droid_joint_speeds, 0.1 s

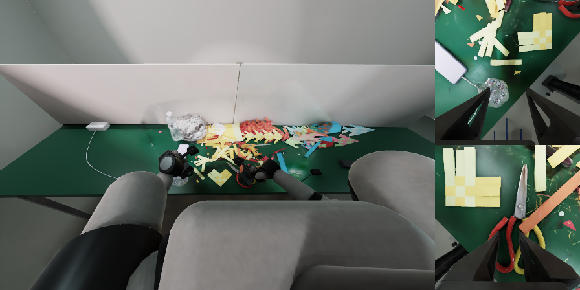R joints 4 39 -34 -122 8 62 -14, 414 -83 17, 29 31 -90, 73 -68 0, 36. L joints 24 36 -1 -147 -57 64 -91, 405 214 112, 22 -26 -94, -76 -65 0, 68. Torso joints 670. Base. Camera 62 60 658, 69 0 -72, 0 -100 0

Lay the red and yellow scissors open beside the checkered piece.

[-0.04, 0.00, -0.01, 0.00, -0.02, -0.01, 0.00, 0.15, 0.00, 0.00, 0.00, 0.00, 0.00, 0.00, 0.00, 0.25, 0.000, 0.000, 0.000, 0.00]
